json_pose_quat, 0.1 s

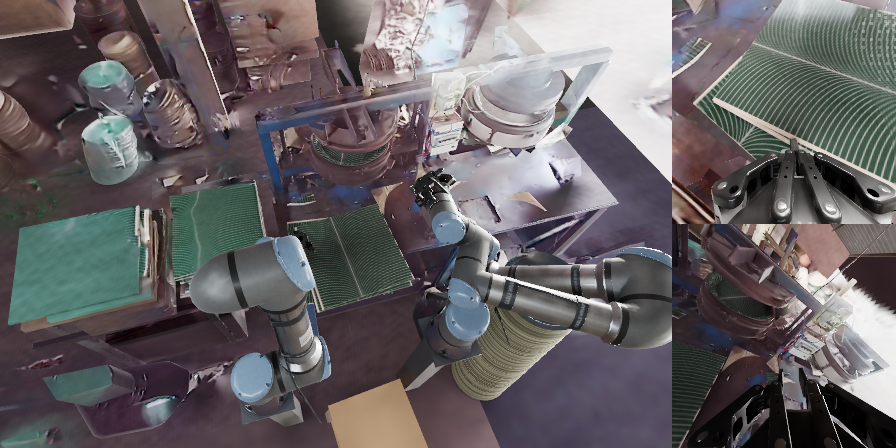R 417 -349 328, 83 -30 -47, 6 -78 62, 28. L 397 100 4, 20 -35 -91, -87 -48 0, 1. Camera -231 138 1261, 52 -13 -85, -26 -97 0
{"right": {"position": [0.417, -0.349, 0.328], "rotation": [0.275, 0.837, 0.181, 0.438], "gripper": 0.028}, "left": {"position": [0.397, 0.100, 0.004], "rotation": [0.104, 0.843, -0.497, 0.178], "gripper": 0.001}}

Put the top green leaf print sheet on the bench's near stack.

{"right": {"position": [0.416, -0.248, 0.261], "rotation": [0.266, 0.843, 0.262, 0.387], "gripper": 0.027}, "left": {"gripper": 0.000}}
